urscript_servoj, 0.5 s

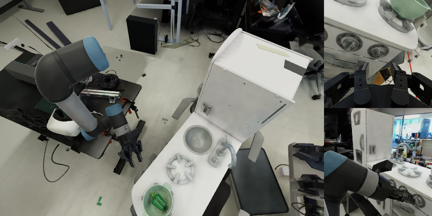R joints -209 -35 123 -235 -99 -29, 590 -214 -15, 65 -53 -54, -28 -83 48, 41. Camera 782 -325 802, -21 47 -86, 91 41 0
servoj([-3.6424, -0.6175, 2.1492, -4.0954, -1.7260, -0.5124])
rq_move(132)

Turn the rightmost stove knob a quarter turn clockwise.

servoj([-3.7712, -0.4473, 2.0266, -4.2777, -1.4142, -0.6395])
rq_move(178)
